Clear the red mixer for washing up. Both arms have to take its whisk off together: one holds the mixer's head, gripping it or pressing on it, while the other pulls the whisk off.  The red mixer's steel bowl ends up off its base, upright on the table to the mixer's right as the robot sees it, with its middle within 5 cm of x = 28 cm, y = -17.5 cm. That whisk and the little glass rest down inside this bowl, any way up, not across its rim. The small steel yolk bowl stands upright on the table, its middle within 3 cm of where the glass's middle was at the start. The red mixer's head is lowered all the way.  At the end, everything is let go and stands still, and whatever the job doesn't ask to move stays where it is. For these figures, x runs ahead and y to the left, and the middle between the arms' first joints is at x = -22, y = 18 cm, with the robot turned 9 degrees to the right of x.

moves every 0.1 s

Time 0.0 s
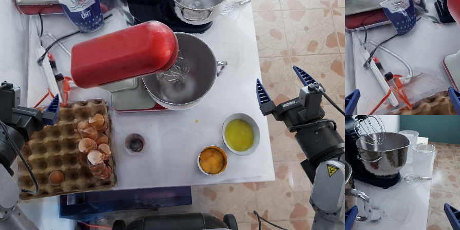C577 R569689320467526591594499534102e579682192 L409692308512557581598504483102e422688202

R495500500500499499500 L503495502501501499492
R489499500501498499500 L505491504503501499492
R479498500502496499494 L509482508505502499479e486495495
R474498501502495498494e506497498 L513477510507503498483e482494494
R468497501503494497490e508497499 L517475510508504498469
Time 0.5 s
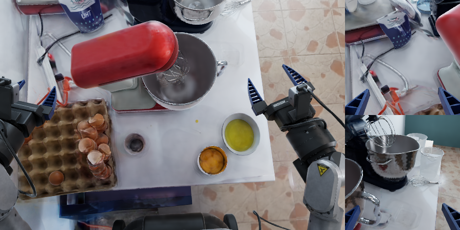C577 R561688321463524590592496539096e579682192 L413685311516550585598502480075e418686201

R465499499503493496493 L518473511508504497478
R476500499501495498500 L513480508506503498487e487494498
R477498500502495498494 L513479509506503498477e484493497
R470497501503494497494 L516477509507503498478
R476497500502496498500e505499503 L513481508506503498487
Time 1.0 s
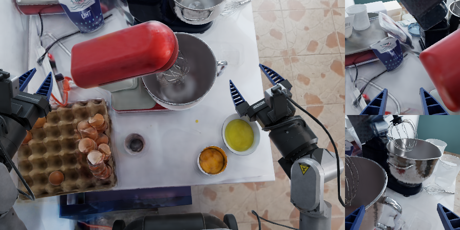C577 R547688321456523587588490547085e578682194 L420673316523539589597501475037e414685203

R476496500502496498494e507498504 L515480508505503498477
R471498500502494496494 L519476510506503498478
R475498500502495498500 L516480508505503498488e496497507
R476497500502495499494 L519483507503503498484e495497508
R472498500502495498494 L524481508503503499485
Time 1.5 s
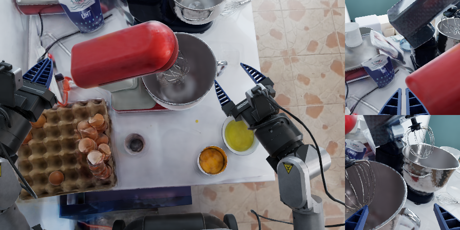C577 R535687321450522584583484553076e579683196 L428664320528531591596499471002e414684207

R476498500502495498500 L523482507503503500495
R477497500502495498494e504500508 L525485506
R476497501502495498494e504499509 L530485506500502500500
R474498500502495498500 L534483506500504500500e495493520
R476498500502496498494 L533485505499504501500e492490521
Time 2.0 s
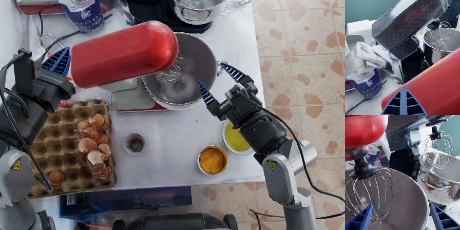C577 R524686320444521580578480559067e578683200 L442657323532531590594499467000e415682216

R475498500502495498494 L534487504498503503500
R474498500502495498500e501501511 L537486504498503502500
R484499501502497498500e504499508 L525489503e492489517
R484499500502497498494 L525489503499502501500e488485517
R481499500502496497494 L529490503498502502500
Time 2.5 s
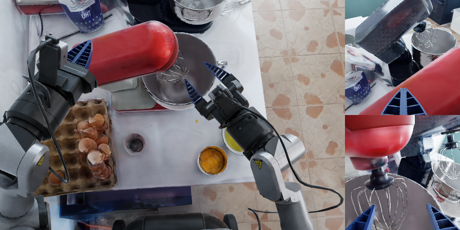C577 R514686321440521577573475563059e577684204 L456652325534535587593499464000e412677227

R475498500502495498500 L537486504498504502500
R483499501501497499500 L524491503499503501500e494483520
R480499500501496498494 L525494503499502501500e491483517
R476499500502495498494e501499514 L527499503498501502500
R475497500502495498500e502499514 L529497503499502501500
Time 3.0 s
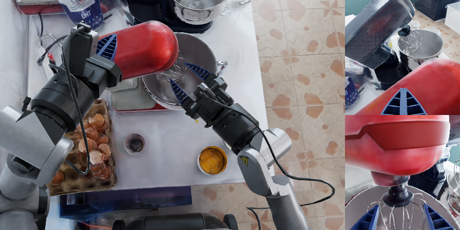C577 R503685320435521573567471568052e575685209 L470649326536538585592500461000e413670237

R488500500501497498500 L521503502e497490509
R496499500 L515509501e490491503
L510512500
L509509500
L507507500e495495501
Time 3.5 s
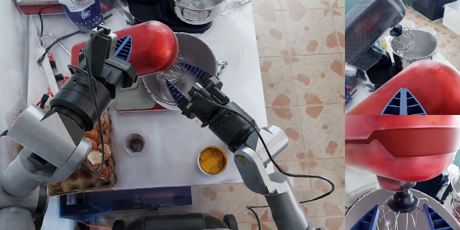C577 R501685320434521572566470569052e576684211 L476652327537538585592499460000e412668239

L505506500e490491502
L502505501
Re506498502 L502505501
Re507497502 L502505501
L503507500e494495500
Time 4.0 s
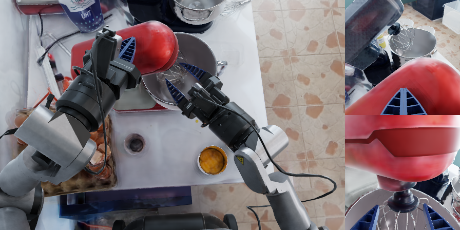C577 R501685320434521572566470569052e577684211 L478654327537538585592499460000e410667239

L503507500e492493501
L501504500
L501503500
L501503499
L501503499
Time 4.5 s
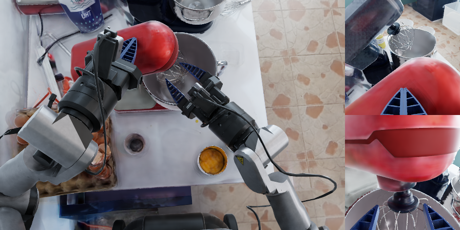C577 R501685320434521572566470569052e577684211 L478655327537538585592500460000e408665239

L501503499
L501503499
L501503499
L501503499
R492503510 L501504499
R484506521 L502506499
R479506525 L502506499
R479506525 L502505499e494493502
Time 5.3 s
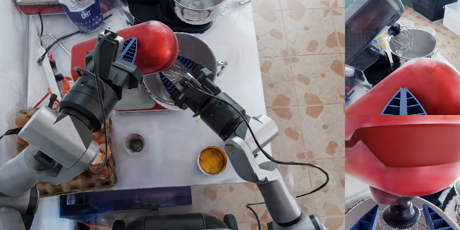C577 R496687327434521572566470569052e573684218 L478655327536537585592500461000e408665239

R483505519500500500494 L502505499e493491502
R487503514500500500494 L502506499
R493501507500500501460e501497510 L502506499
R497500502500500501460e505497505 L502506498
R500502500500500499466 L502506498
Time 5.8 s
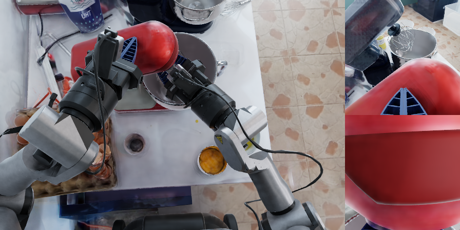C577 R491688333434520572566470569032e570684224 L478654327536537585592500461000e406663240

R501502501500500499469 L502506498
R501501500500500499469 L501506498
R501501500500500500469 L501506498
R503505500 L502506498
R505510501 L502506498
R510513502497503501490 L502506498
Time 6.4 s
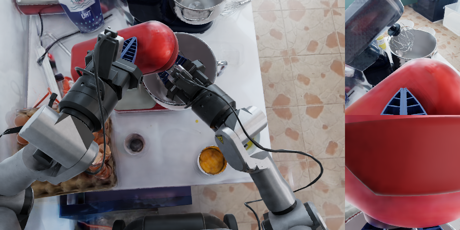C577 R491688333434519572566470569032e571684224 L478654327536537585592500461000e406663239

R515514503494505503490 L502506498e494493502
R516506505491507508490e499501495 L501506498e493491502
R518505507488509510490e497502497 L502506498
R518506509486509509490 L502506498
R516505510485509509490 L502506498
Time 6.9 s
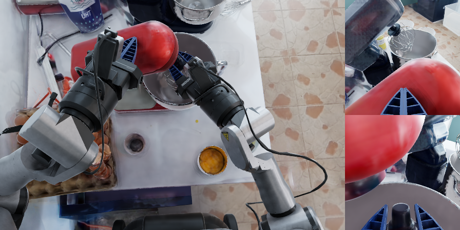C577 R501695336442528576578493562031e569684223 L478654327536537585592500461000e404661240

R512505513485508507490 L502506498
R509506514484508505490e495495520 L502506498e496494502
R504508514483508502490e497492527 L502506498e495493502
R500510514484507499490 L502506498
R495514513484505496490 L502506498
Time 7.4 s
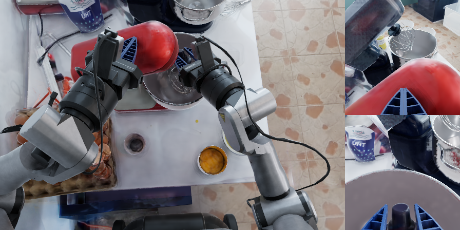C577 R505702343452550572586513549031e565681233 L478654327536537585592500461000e403659240

R493516512484505495490e491484536 L502506498
R494517510486503493490e497481536 L502506498
R496520507488500490490 L502506498
R498522505489499489490 L502506498e496494501
R497521504489499489490 L502506498e495493502
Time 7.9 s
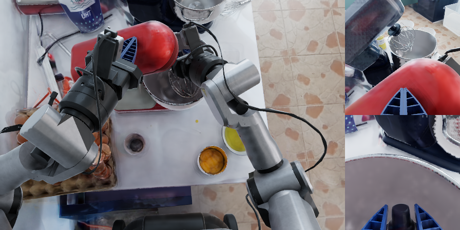C577 R504713346464573559590510542031e560674248 L478654327536537585592500461000e402658240

R496512501494499494521e497486518 L502506498
R495501501499499499522e503493508 L502506498
R500500500500499499519 L502506498
L502506498
L502506498
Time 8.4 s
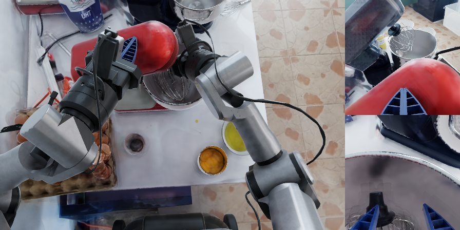C577 R504715347467576556590508542052e560670252 L478654327536537585592500461000e402657241

L502506498
L502506498
R502496498500499499500 L502506498
R505491497500497499500 L502506498
R509483495501495498500 L502506498
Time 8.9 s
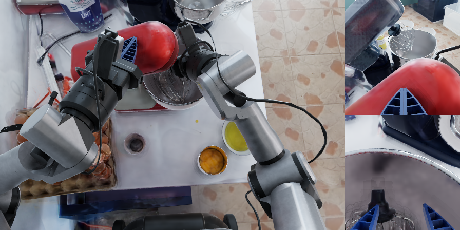C577 R504714345466576555589508545052e561670252 L478654327536537585592500461000e402657241

R514478494502493496500 L502506498
R517474493501492496494e527486508 L502506498
R521471493500492495494e531480510 L502506498
R525470495500494493500 L502506498e497495501
R523471495499494494500 L502506498e497494501
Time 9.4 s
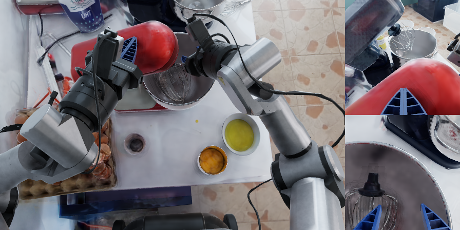C577 R514700341466580549582500557046e573662256 L478654327536537585592500461000e401656241

R514482498499497497500 L502506498
R517488501498499497500e519476510 L502506498
R519492499495498496500e522472511 L502506498
R526491503496499495500 L502506498
R512495502498499498500 L502506498
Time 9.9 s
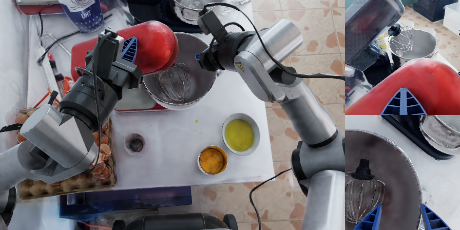C577 R522695340468584543580499560046e580653260 L478654327536537585592500461000e401656241

R510499502498500498494 L502506498
R510501501497500498494e511481505 L502506498
R512501501497500498500e513477506 L502506498
R513501503498500497500 L502506498
R508501502498500498500 L502506498
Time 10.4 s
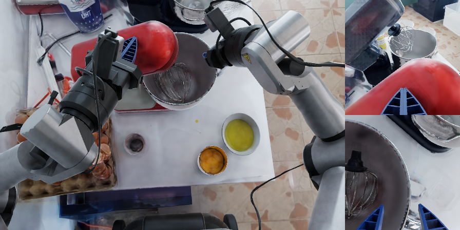C577 R528696341471587539580499561041e584646262 L478654327536537585592500461000e401656241

R506500501 L502506498
R506501501498500499500e508483503 L502506498
R507501501e508480504 L502506498
R510500503499500498500 L502506498
R504500501 L502506498
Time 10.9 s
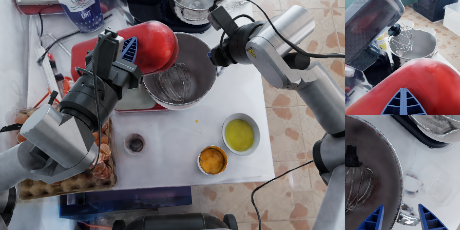C577 R531696341472589536579500561041e586641263 L478654327536537585592500461000e401656241

L502506498
L502506498
L502506498
L502506498
L502506498
L502506498
L502506498
R496512505 L502506498
R492523509 L502506498
R490529511499500500493 L502506498
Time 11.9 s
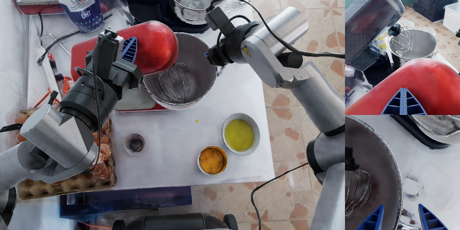C577 R529702343472589536579500561039e583643264 L478654327536537585592500461000e401656241

R490529512499500500493 L502506498
R491526512500500500492 L502506498
R491525510500500500495e485503505 L502506498
R495514506e492499504 L502506498
R497511504500500499493 L502506498
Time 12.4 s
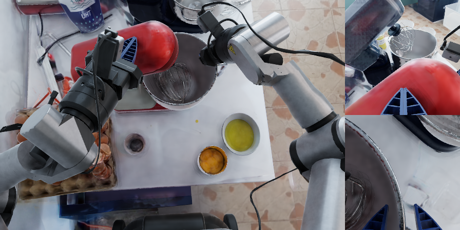C577 R525713348472589535579500561029e575645266 L478654327536537585592500461000e401656241

R495511507501500500494 L502506498
R496509504500500500472 L502506498
R499503501500500500475 L502506498
R500499501501500500488 L502506498
R503499503501500499494 L502506498
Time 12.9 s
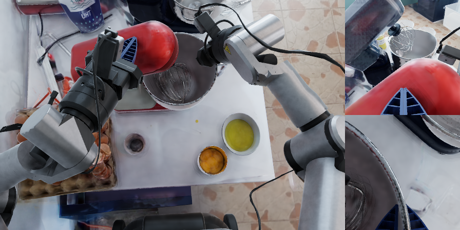C577 R523715349472589535579501561006e573646267 L478654327536537585592500461000e401656241

R503499503501500499494 L502506498
R503499503501501499494 L502506498
R502498503 L502506498
R502497504 L502506498
R501495504 L502506498
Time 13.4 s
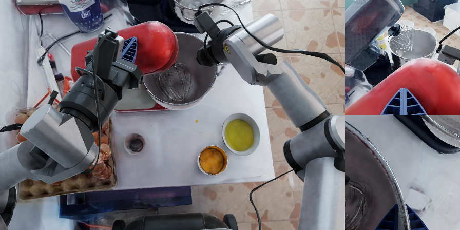C577 R523715349472589535579501561006e573645267 L478654327536537585592500461000e401656241

R501493505 L502506498
R500492505 L502506498
R500490506 L502506498
R499489506 L502506498
R499487507 L502506498
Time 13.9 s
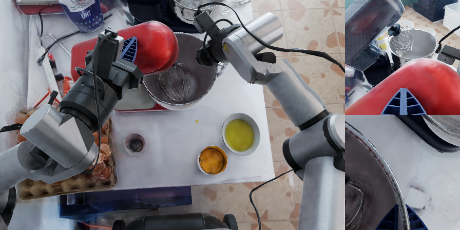C577 R523715348473590534579501561006e572645268 L478654327536537585592500461000e401655241

R498486508 L502506498
R498485509 L502506498
R498484509 L502506498
R497483510503500501495 L502506498
R497482510503500501495 L502506498
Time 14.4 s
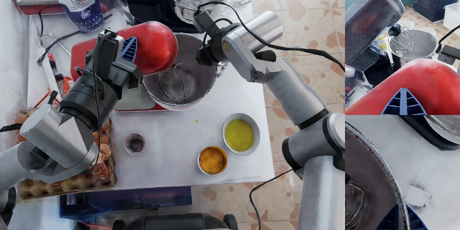C577 R524715348474591533579501561005e572644268 L478654328536537586592500461000e400655241

R497481511504500502495 L502506498
R497481511504500502495 L502506498
R497480511504500502495 L502506498
R497479512503500502495 L502506498
R497479512503500502495 L502506498
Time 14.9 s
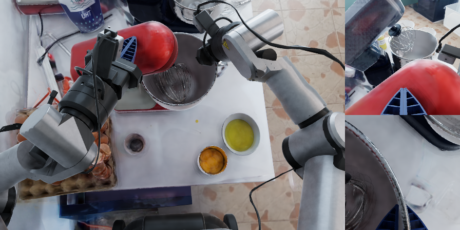C577 R523713348474591533579501561005e572644268 L478654328536537585592500461000e400655241

R497480512504501502495 L502507497
R500500500500500500496 L502505498
R500500500 L502505498
R498501497 L502505498
R495498499 L502505498
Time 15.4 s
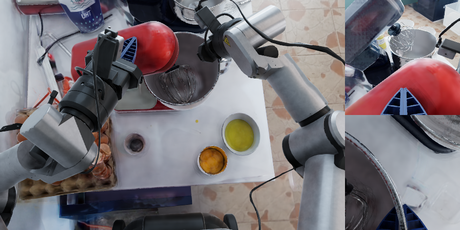C577 R524711349475591533579500561005e571643269 L478655328536537585592500461000e400655241

R495498499 L502505498
R495498499 L502505498
R495495499500501504496 L502505498
R495491499499502507496 L502505498
R501490500498502507496 L502505498
R505491501499501505496 L502505498
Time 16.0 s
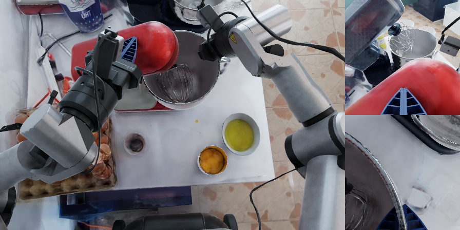C577 R524709349469590532580506560005e574643268 L478655328536537585592500461000e400655241

R520496499499508503496 L502505498
R531498498500513503496 L502505498
R524499499500509502496 L502505498
R524498499500509501496 L502505498
R527497498501513501496 L502505498
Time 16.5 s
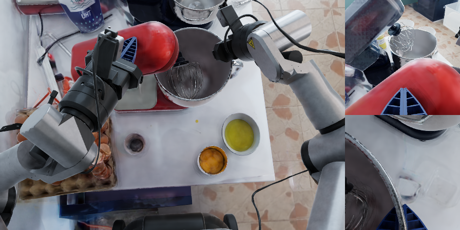C577 R537709348473589536589509544005e582644264 L478655328536537585592500461000e401655241

R529498499501511500496 L502505498
R528499497501511501496 L504508499
R530497498501514502496 L506510499
R528497499501511501496 L506511499
R528497499501511500496 L507513498497502500500
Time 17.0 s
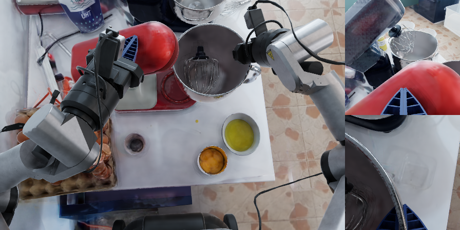C577 R552710346481589541597509525005e591644258 L479654329536536586592501461000e401656241

R530497498501513501496 L508515497497502501500
R528497499501511501496 L507516496496501501500
R528498499501511501496 L509517495496502501500
R531497499501513501496 L511519495496503501500
R528497500501511500496 L511519495496503501500
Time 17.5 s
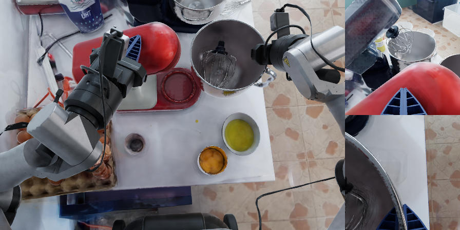C577 R567710345491589544600509504005e597643254 L481655329537536586592501460000e402657242

R525502500501510500496 L513520495495503501500
R525507499501511501496 L515522495494503501500
R526514500501509501496 L518525495494504501500
R521519501501507501496 L518527495494505502500
R513519502500505500496 L518528495493505502500
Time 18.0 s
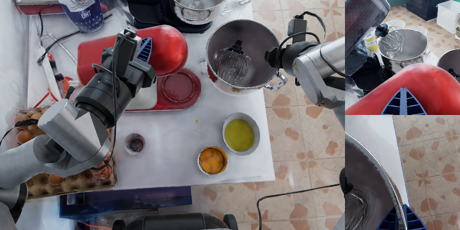C577 R579717344498589546599508489005e599645251 L487659329541538583589501455000e405658244

R507518501500503499496 L517530495493504502500
R502513502501501498496 L517532494493504502500
R499510502501500498496 L516533494493504503500
R497505501 L515535494493504503500
R497502501 L514537494493504503500
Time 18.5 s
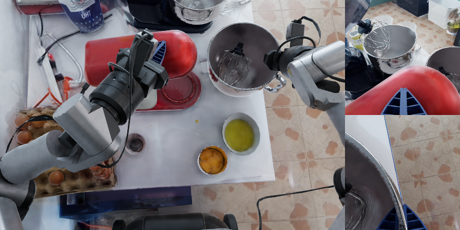C577 R581722345501589546599505488005e598647251 L494663330546540580587501450000e409659245

R498501500500500500532 L511538494493503503500
R498501500500500500532 L509539494493503504500
R498501499500500500524 L506538494493502504500
R498502499499500500505 L504538493492502504500
R499492494 L501535494492501504500
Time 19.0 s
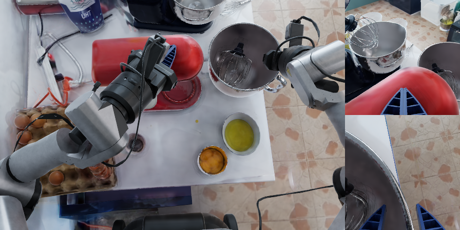C577 R580722344501589546599505488035e598647251 L501669330550542576583500445000e412661246

R499480489 L499534494493500504500e504508496
R501472487 L497531494494500504500e503508495
R502474487 L494530494493499503500
R502478489 L493527496493498503500
R501482491 L493526496494498503500
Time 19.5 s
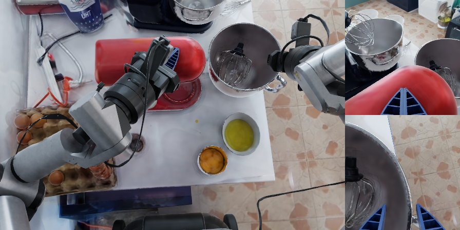C577 R580710339501589546599505488035e604642248 L502672329551543575582501443000e413662246

R501486492 L492525496494498503500
R501488493 L492525496494498503500
R502490494 L492525496494498503500
R502492496 L492525496494499503500
R502494496 L492525496494499503500
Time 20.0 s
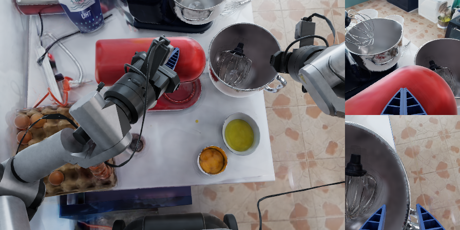C577 R580705336501589546599505488035e606639246 L502672329551543575582500443000e413662246

R501494496e505490498 L492525496494498503500
R502494496e505489498 L492525496494498503500
R502494498 L492525496494498503500
R501495498 L492525496494498503500
R501497498 L492525496494498503500
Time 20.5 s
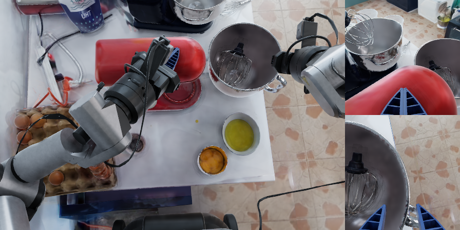C577 R580703335501589546599505488035e608636245 L502672329551543575582500443000e413662246

R501498499 L492525496494498503500
L492525496494498503500
L492525496494498503500
L492525496494498503500
L492525496494498503500
L492525496494498504500
L492525496494498504500
L492524496494498503500
L492524496495498503500
L492524496495498503500
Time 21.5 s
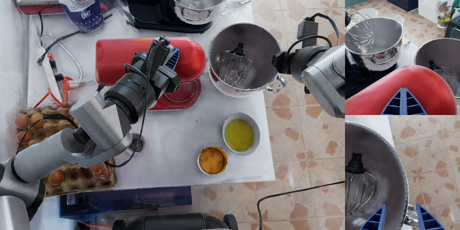C577 R580703335501589546599505488035e608636245 L502672329551543575583500444000e413662246

L492524496494499503500
L492524496494499503500
L492524496494498503500
L492523497495498504500
L492523497495498504500
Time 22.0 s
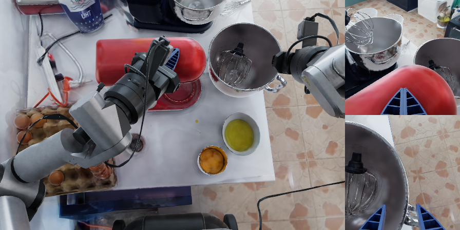C577 R580703335501589546599505488035e608636245 L502672329551543574582500443000e413661246

R495500495501498500500 L491510497495498504500
R489499489501496500500 L491496498495498504500
R481500481501492500500 L490486501495499503500
R476499477501490500500 L492476504
R482500481500493500500 L495476506
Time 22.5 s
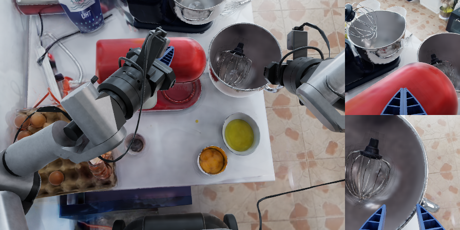C577 R572702328496588547600505498035e611635241 L499668329548550572583499445000e412656250

R481500481500492500540 L491482507500499501514
R477499478501490500540 L486484508498499502510
R472499474501489500540 L482480512498498502507
R484500484500494500532 L489486508
R484500484500494500520 L487487508498499501509
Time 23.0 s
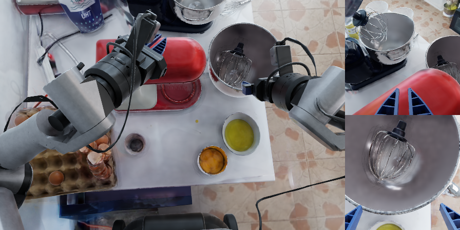C577 R562701318489588547599506512095e613633238 L493662332546554571584500446012e410649252

R479500479501491500508 L482487510497499502509
R472500475501489500500 L477481514497497502506
R472501476501489500500 L478482513497498502512
R471503476501489500500 L478481513497498502511
R471504477500489500500 L478482513497498502506
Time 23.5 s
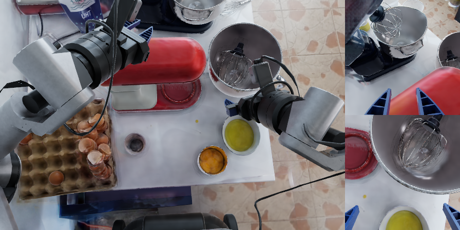C577 R550700308482587546596505528100e614633236 L484656337542560568585499448029e408642254

R469506478500489500500 L488487508e494479503
R468506480501489500500 L496493504e494484501
R468507480501489500500
R467508482501488500500
R466509483501488500500
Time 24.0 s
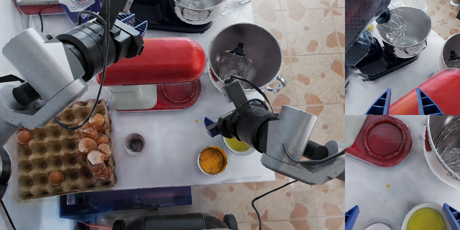C577 R534704297473586543588504547100e610640239 L481653339541562568586500449029e406636255

R466510484500489501500
R466511485500489501500 Le497491500
R466512486501489500500 Le496490500
R465513486501489500500
R464514486501489500500
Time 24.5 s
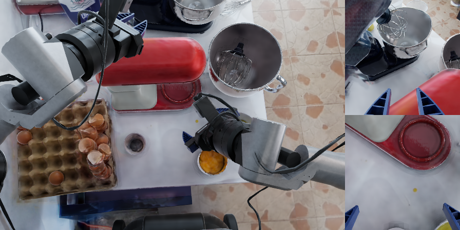C577 R517709291465586539578503563100e603649244 L481653339541561568586500449029e405634254

R465514487500489500500
R465514486500489500500e481511513
R479508493501493500500e490503510
R479509492500493501500
R473511491501491500500 Le498493500
